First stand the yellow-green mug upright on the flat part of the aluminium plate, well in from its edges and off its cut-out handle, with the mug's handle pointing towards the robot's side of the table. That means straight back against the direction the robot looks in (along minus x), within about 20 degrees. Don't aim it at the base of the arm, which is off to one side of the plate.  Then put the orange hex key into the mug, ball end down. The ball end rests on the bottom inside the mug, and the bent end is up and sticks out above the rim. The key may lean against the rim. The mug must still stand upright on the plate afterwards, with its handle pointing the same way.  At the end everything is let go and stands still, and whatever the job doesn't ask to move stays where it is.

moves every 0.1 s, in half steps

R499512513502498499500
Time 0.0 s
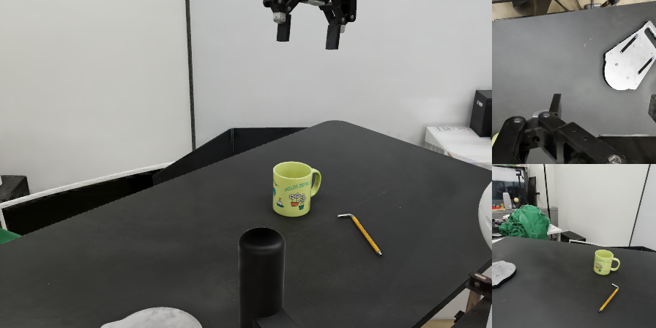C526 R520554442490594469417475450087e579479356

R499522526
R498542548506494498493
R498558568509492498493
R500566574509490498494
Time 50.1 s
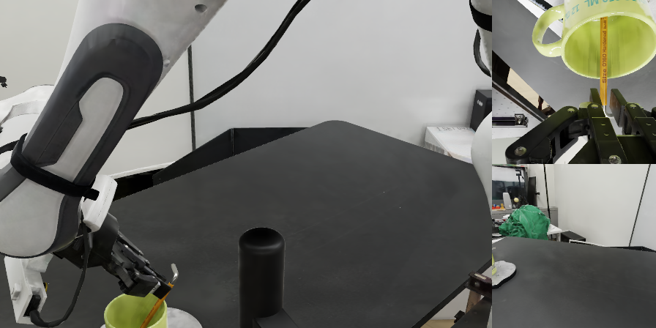C526 R469625402556578527457500590021e520499352

R500500497500498500515
R500500497500500500505
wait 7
R493490498
R486480495
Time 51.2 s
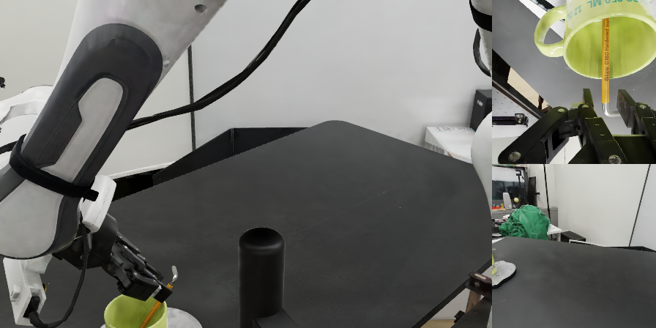C526 R469625401556578527457500590031e520498351

R471454487500500500520
R456430480500500500520
R452408478500500503540
R451398477500500503534
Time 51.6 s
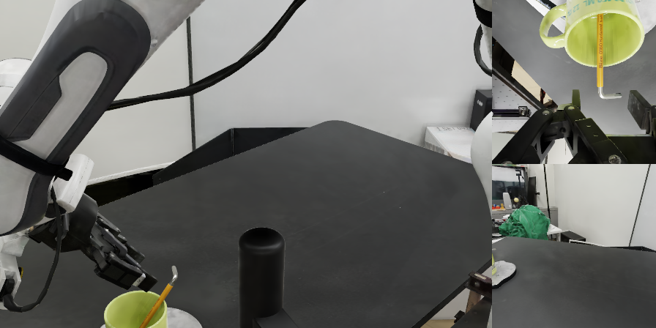C526 R464615399557578527457500590057e521498351

R463414483498500501534
R473434487498498501525
R485464493498498501516
R493486498499498498507
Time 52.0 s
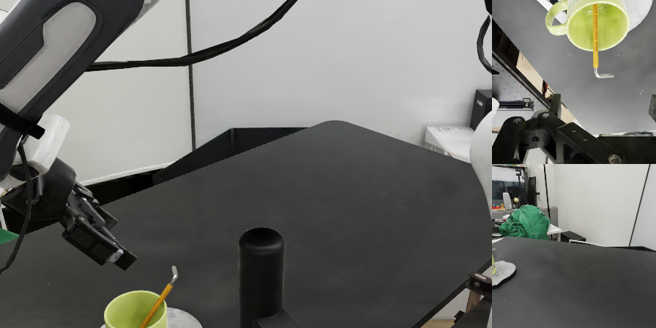C526 R460605397556579527457500590088e524496351

hold
hold
R496502501
R496502501
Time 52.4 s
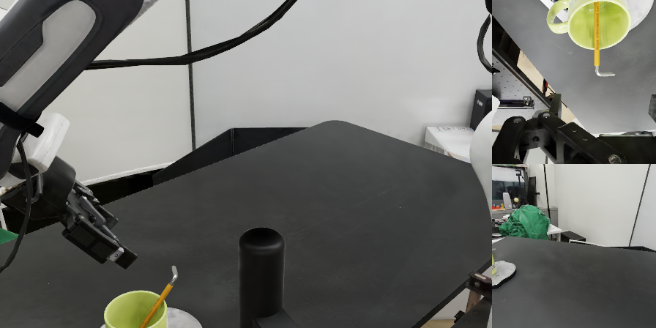C526 R460605396556578527457500590087e524496351

R496502501
R496502501
R497502502
R497504502
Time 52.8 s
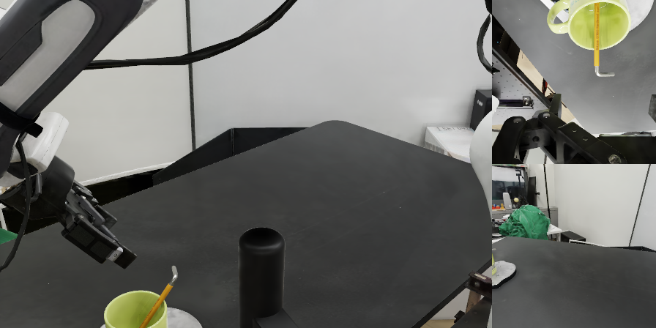C526 R460605396556578527456500590087e524496351

R497504502
R498504501
R500502503
hold
